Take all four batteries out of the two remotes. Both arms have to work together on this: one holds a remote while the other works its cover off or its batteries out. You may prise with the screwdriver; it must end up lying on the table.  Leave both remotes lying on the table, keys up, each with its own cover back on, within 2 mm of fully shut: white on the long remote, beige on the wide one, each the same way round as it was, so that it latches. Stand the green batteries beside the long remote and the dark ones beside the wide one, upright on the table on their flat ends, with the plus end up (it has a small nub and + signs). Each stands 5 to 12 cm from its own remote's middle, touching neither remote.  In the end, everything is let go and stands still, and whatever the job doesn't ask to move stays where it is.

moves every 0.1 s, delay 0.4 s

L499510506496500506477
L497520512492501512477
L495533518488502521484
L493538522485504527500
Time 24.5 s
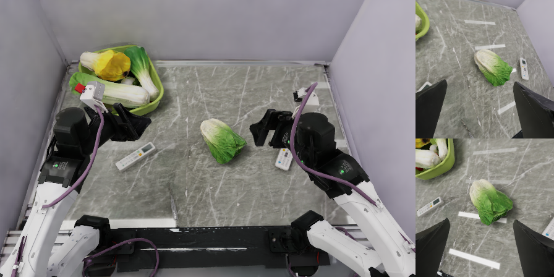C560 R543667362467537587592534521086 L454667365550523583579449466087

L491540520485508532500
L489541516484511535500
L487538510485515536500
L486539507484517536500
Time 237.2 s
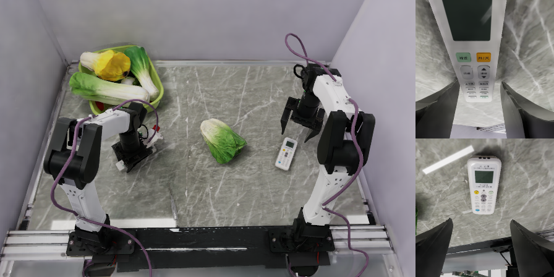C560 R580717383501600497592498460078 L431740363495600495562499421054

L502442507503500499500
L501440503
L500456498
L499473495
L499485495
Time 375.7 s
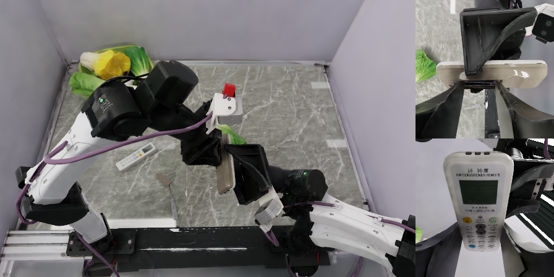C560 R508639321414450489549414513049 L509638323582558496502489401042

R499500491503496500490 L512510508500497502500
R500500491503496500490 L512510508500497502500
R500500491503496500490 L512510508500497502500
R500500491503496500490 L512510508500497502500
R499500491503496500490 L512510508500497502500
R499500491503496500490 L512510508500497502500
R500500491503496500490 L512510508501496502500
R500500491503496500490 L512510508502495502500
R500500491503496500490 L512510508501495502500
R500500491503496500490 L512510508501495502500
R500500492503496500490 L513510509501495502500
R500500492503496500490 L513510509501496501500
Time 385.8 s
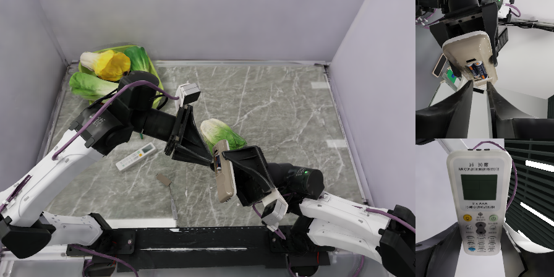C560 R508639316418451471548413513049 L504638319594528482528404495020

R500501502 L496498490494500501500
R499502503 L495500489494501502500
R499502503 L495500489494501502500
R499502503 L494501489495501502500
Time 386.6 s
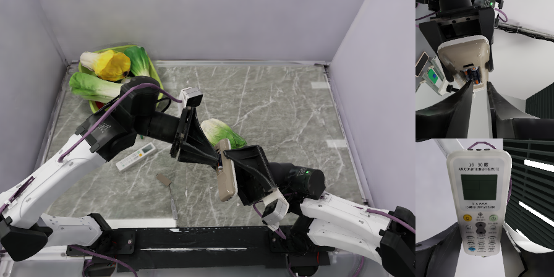C560 R508638316418450471548413513049 L506637319596523482524403508020

R499501502 L500503500
hold
hold
hold
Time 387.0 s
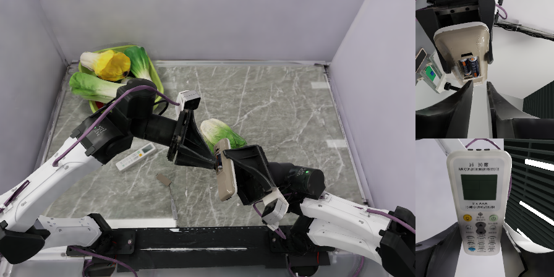C560 R508638317418450472548413513049 L505637317596523481525404510020

hold
hold
hold
hold
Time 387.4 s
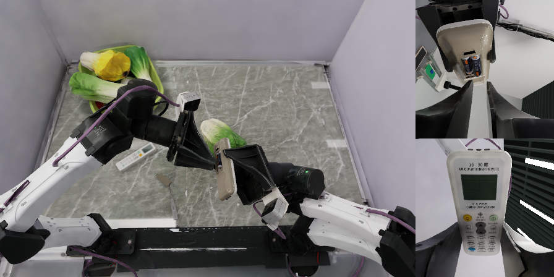C560 R508639317418450472548413513049 L505637316595524481526404511020

hold
hold
hold
L501499501
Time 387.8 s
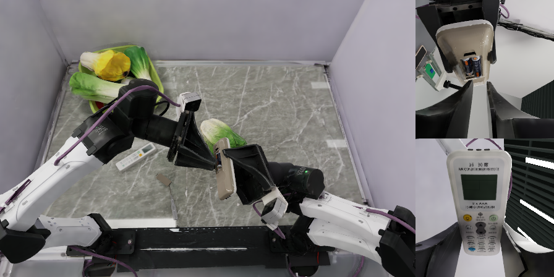C560 R508639317418450472548413513049 L505637316595524480526404511020

L503500501
L504501502
L504501502
L505501502
L505501502
L505500502
L504500502
L503500502
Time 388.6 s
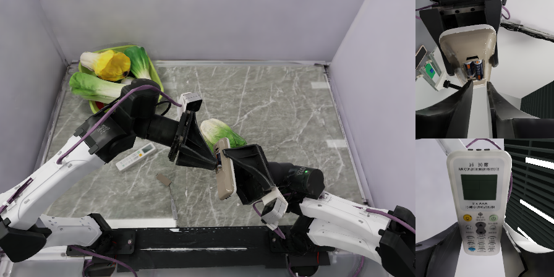C560 R508639317418450472548413513049 L506638317595525480527405512020

L502500502
L502500501
L502500501
L502501501
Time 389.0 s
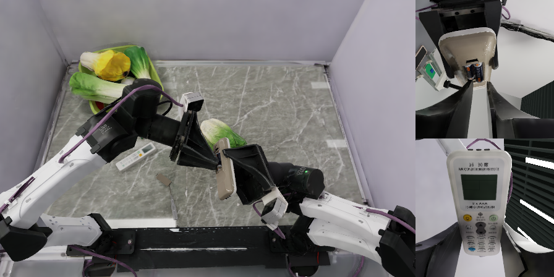C560 R508639317418450472548413513049 L506638317595524480527404512020

L501501502
hold
hold
hold
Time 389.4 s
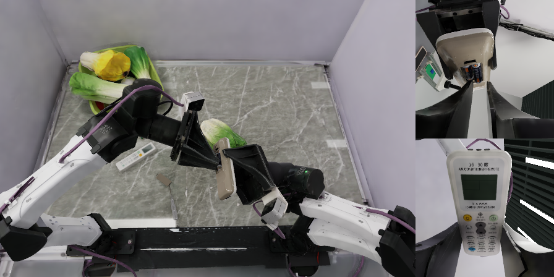C560 R508639317418450472548413513049 L507638317595524479526404511020

hold
L501501500
L501502500
L502503500
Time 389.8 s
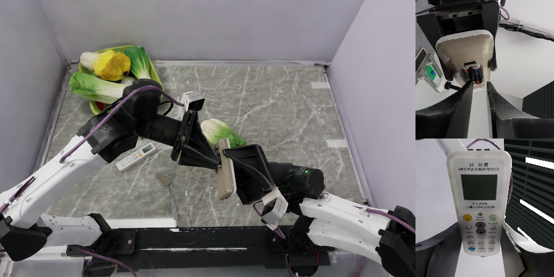C560 R508639317418450472548413513049 L507638317595523480526404510020

L502503500
L503502499
L503501499
L504501500
L504503500
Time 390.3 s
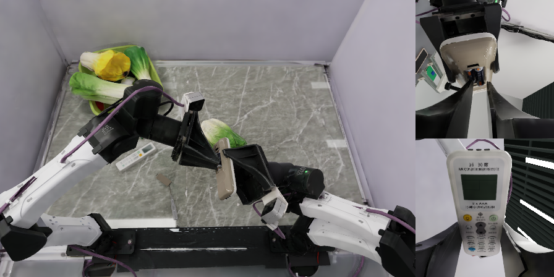C560 R508639317418450472548413513049 L507639318595524481526404511020

L504503500500500501480
L504504501500500501480
R499502500 L504503501500500501488
R498501501 L504505501
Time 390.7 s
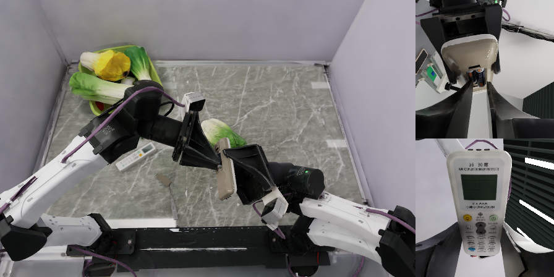C560 R508638317418450472548413513049 L508639318595523481526404510020

R498501501 L504505502
L503504501
L501502500
L501502500
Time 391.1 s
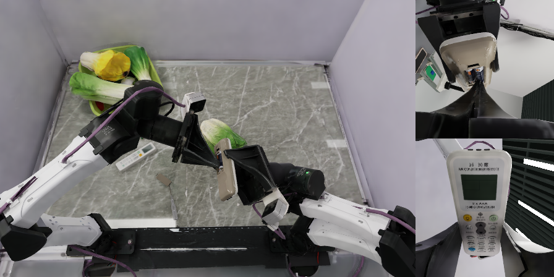C560 R508639317418450472549413513049 L508639317595523480525404510000

L501502500
hold
hold
hold
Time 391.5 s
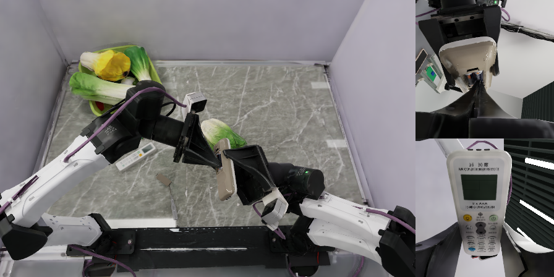C560 R508639317418450472548413513049 L508639318595523480526404510000

hold
L499500499
L498499498
L496498498
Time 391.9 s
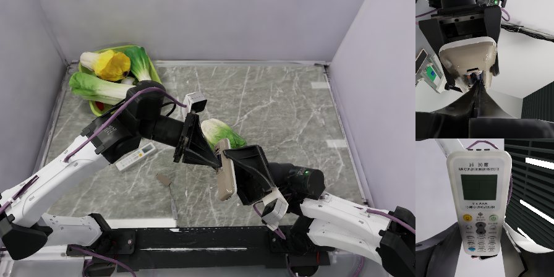C560 R508639317418450472548413513049 L508640318595523480526404510000

L495496497
L492495496
L490493496
L488491495
R501498500 L488490496
R501497500 L489489496
R502496499 L490488495
R502496499 L490487496502500497500
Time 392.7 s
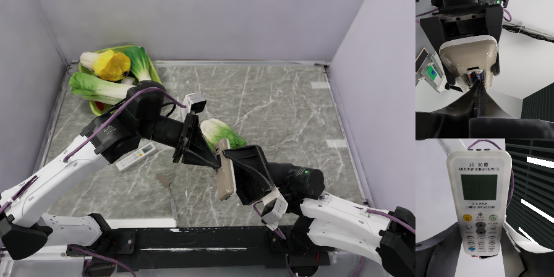C560 R508639317417451473547413514049 L508640317595525480527404511000

R502496498 L491487496502500497500
R502496498 L491487496502500496500
R502496498 L491487496502500496500
R503497498 L493487497502500496500
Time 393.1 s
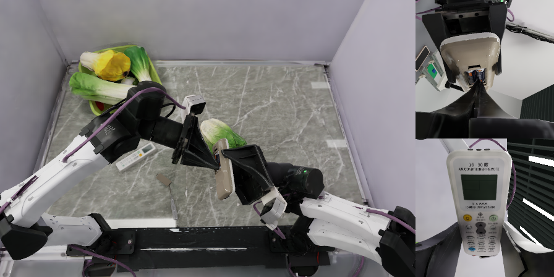C560 R507640318417452473546413514049 L507641317594527480529405512000

R502498498 L495489498501500497500
R501499497 L498494498
R501500497 L500498500
hold
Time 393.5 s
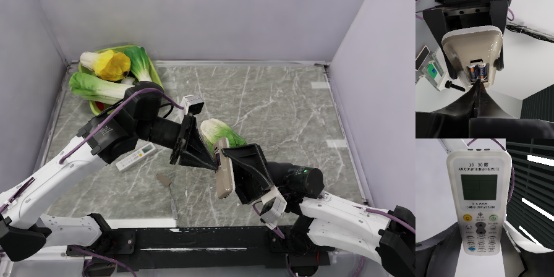C560 R508639318417451474547413514049 L506640316595526480529405511000

hold
hold
hold
hold
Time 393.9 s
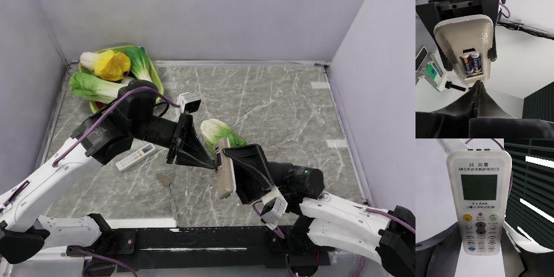C560 R508639318418450473548413513049 L505637316595524480526404510000

hold
L501501501
R499502500
R499502500
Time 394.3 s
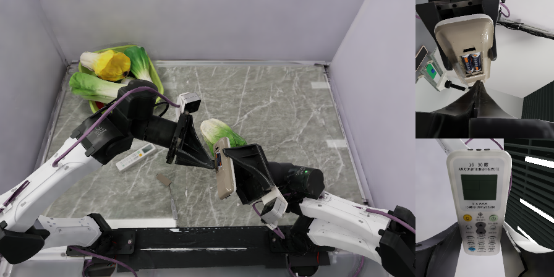C560 R508639318418450473548413513049 L505637316595524480526404510000

R499502500 L500501502507501501540
R499502500 L499500502514503501540
R499502500 L498499503525505502540
R499502500 L497501503532507504512
R499502499 L496506503538507506508
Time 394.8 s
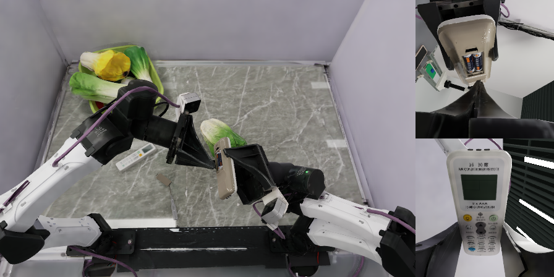C560 R508638317418450473549414513049 L505637316595524480526404510003

R499502499 L495512503542508508500
R499502500 L495517502544508509500
R499502500 L495518501545509510500
L495518502546509511500
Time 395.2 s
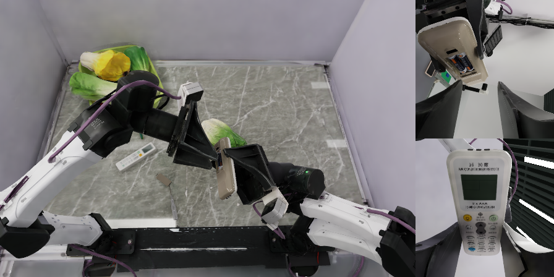C560 R508638317418450473549414513049 L505634317595527481525404489048

L494517504546509511500
L494516506546509511500
L493516508547508511500
L493515508545508510500
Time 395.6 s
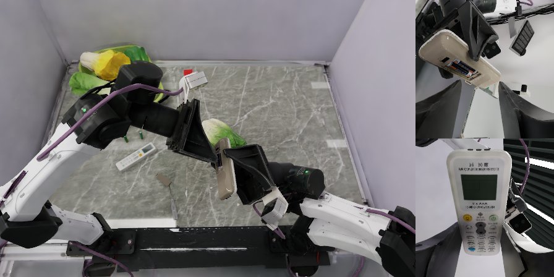C560 R508638317418450473548413513049 L505633318592536487526417450049

L494513509544507509500
L494511510540506509500
L493507510537505507500
L495504509530504506500
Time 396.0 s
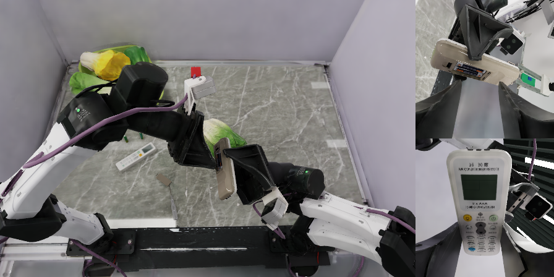C560 R508638317418450473548413513049 L504634318589546498523451416049

L498504507525503504500
L497502505517502503500
L497501503512501502500
L496500503508500501500
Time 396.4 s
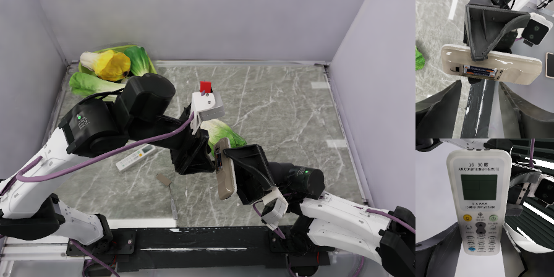C560 R508638317418450473548413513049 L505637320586550506519479404049

L497500502506500501500
L497500500504500501500
L497500499504500500500
L497500499503500500500
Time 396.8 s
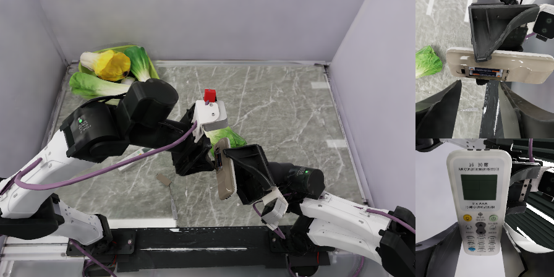C560 R508638317418450473548413513049 L505637321585552511517493402049

L497500499
hold
hold
L502502501
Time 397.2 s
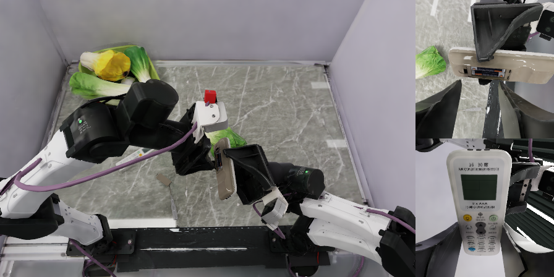C560 R508638317418450473548413513049 L504638322585552512517496402049

L502502500
L502501500
L502501500
L502501500
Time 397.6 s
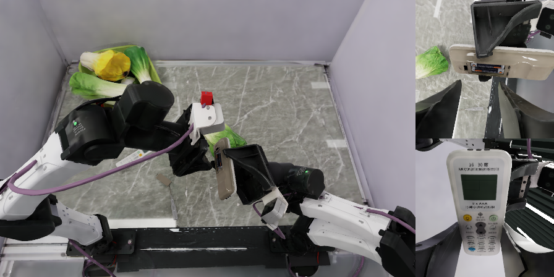C560 R508639317418450473548413513049 L503637321585551514517498402049

L502501500
L504503501
L506504501
L508505502
L509505502
L508505502
L507505502
L506504502
L506503502
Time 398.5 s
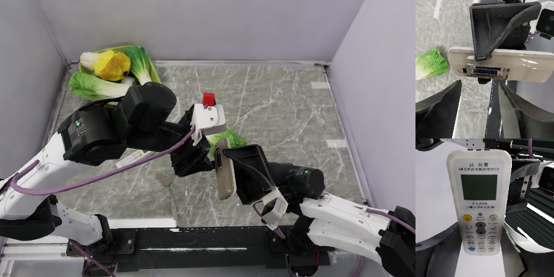C560 R508639317418450473548413513049 L505637321585551513517498401049

L505503502
L504503501
L503503501
L503503501
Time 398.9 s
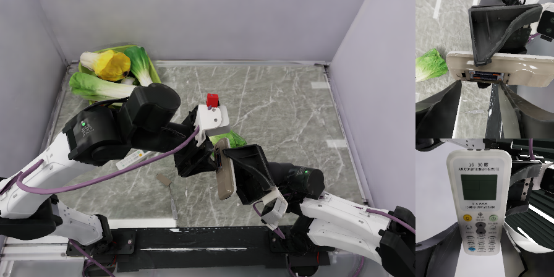C560 R508639317418450473548413513049 L506638322585551513516498401049

L502503501
L502503501
L501502501
hold
hold
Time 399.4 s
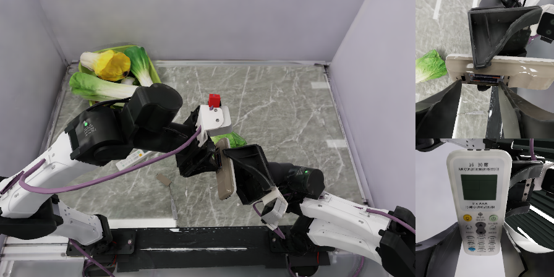C560 R508639317418450473548413513049 L507638322585551513516498401049

hold
L501501499
L501501498
L501501497
L502501495
L502500494
L502500494
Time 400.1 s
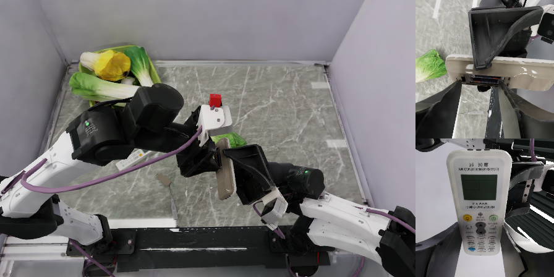C560 R508639317418450473548413513049 L507639322585551513516498401049

L502500494
L501500495
L501500495
L501500495
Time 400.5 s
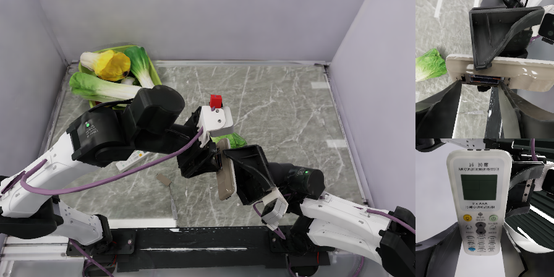C560 R508639317418450473548413513049 L507639321585551515518498402049

L501500495
L501500495
L501500495
R500499502 L501500496
R499499502 L501500497
R499499502 L501500497
L501500497
